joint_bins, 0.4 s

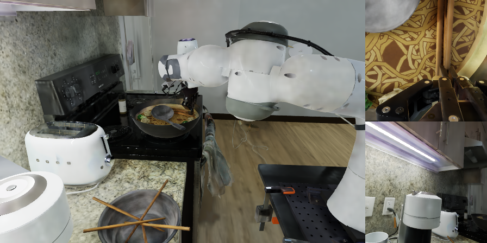R joints 10 80 -81 -92 73 110 126, 470 -525 85, -5 -20 -98, -43 -88 21, 7. Camera 462 489 491, 4 -91 -41, -100 -5 0

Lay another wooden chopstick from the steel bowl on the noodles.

129 128 127 126 128 127 128 62
